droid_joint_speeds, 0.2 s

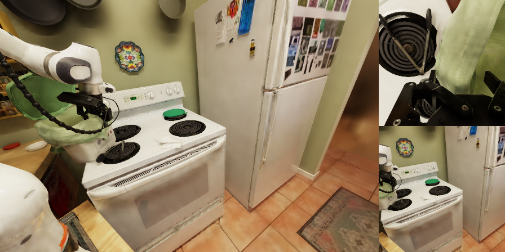R joints 15 -25 23 -142 32 123 -12, 308 326 158, -11 29 -95, -50 81 31, 88. Camera 86 -404 392, 72 54 -42, 56 -82 -9

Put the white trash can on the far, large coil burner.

[0.03, 0.04, 0.02, -0.05, 0.02, 0.10, 0.00, 0.00]
